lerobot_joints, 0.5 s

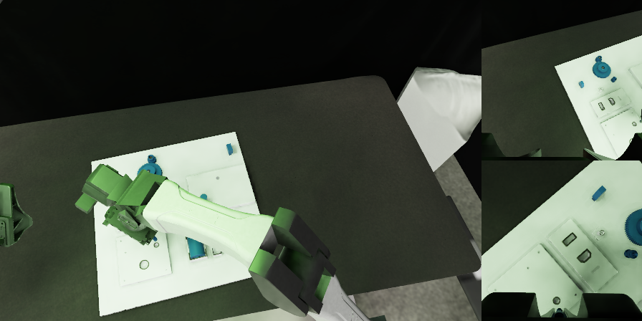R joints 52 130 115 -53 1 0, 309 136 71, 25 29 -93, 78 -63 1, 9. L joints 28 84 80 -54 32 38, 327 350 208, 64 -25 -72, -34 -94 2, 51. Camera 14 -4 827, 50 -9 -86, -19 -98 0
{"right_j1.pos": 51.9, "right_j2.pos": 130.3, "right_j3.pos": 115.2, "right_j4.pos": -52.6, "right_j5.pos": 0.9, "right_j6.pos": 0.1, "right_grip.pos": 12, "left_j1.pos": 28.2, "left_j2.pos": 84.0, "left_j3.pos": 80.2, "left_j4.pos": -54.1, "left_j5.pos": 31.9, "left_j6.pos": 38.4, "left_grip.pos": 69}

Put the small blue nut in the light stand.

{"right_j1.pos": 52.0, "right_j2.pos": 131.6, "right_j3.pos": 112.8, "right_j4.pos": -49.7, "right_j5.pos": 0.7, "right_j6.pos": -0.3, "right_grip.pos": 0, "left_j1.pos": 28.2, "left_j2.pos": 84.0, "left_j3.pos": 80.2, "left_j4.pos": -54.1, "left_j5.pos": 31.9, "left_j6.pos": 38.4, "left_grip.pos": 68}
